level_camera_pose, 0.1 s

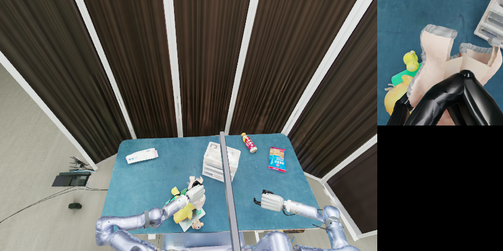R 399 1108 360, 2 94 34, -100 1 4, 90, tips -21 77 132, -28 150 138, -33 83 83, -47 78 71, -63 78 62. L -1 1080 415, -17 85 50, 98 9 19, 25, tips 12 94 104, 32 122 137, 35 82 82, 45 77 65, 61 80 55. Camera 1289, -2 78 63, 100 3 0
R600777340502594534400501504090t500500500i500500500m500500500r500500500l500500500 L500770354483585550598509519025t500500500i500500500m500500500r500500500l500500500

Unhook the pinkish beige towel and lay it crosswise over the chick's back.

R600777340502594534400501504095t500501500i500499500 L494772352484589543597506524008i500501500
